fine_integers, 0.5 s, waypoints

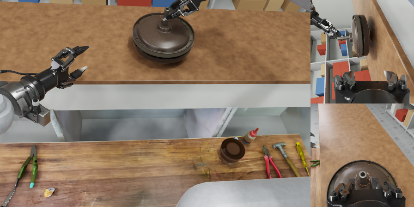R 670 62 509, 18 67 -72, 97 -25 1, 35. L 542 307 446, 77 -61 -19, -9 19 -98, 76. Camera -9 203 996, 57 -12 -81, -8 -99 10
67037,6213,50927,-20273,-15677,-8155,3526,54191,30705,44644,-7994,18819,-14859,7602

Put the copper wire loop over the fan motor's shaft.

66973,6221,48921,-20287,-15662,-8077,2512,54190,30705,44643,-7992,18810,-14875,7592
